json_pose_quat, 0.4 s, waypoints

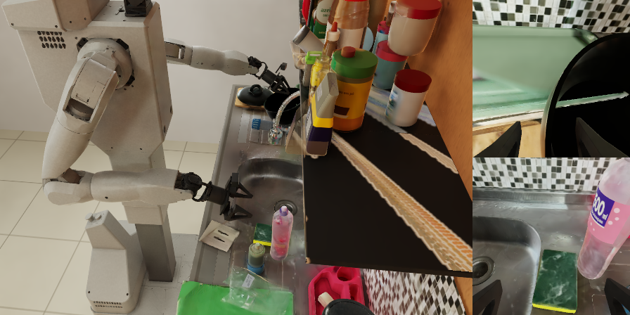R 442 -246 152, 92 1 -39, 1 -100 1, 89. L 608 567 111, 84 -31 -45, -26 -95 18, 46. Base. Head 0 52. Camera 454 -1150 1144, -5 76 -65, 100 6 0
{"right": {"position": [0.442, -0.246, 0.152], "rotation": [0.000, 0.832, 0.009, 0.554], "gripper": 0.089}, "left": {"position": [0.608, 0.567, 0.111], "rotation": [0.145, 0.850, -0.066, 0.503], "gripper": 0.046}, "base": [0.000, 0.000, 0.000], "head": [0.000, 0.908]}

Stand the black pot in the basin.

{"right": {"position": [0.442, -0.246, 0.151], "rotation": [0.000, 0.832, 0.009, 0.555]}, "left": {"position": [0.614, 0.568, 0.111], "rotation": [0.145, 0.849, -0.065, 0.504], "gripper": 0.048}}
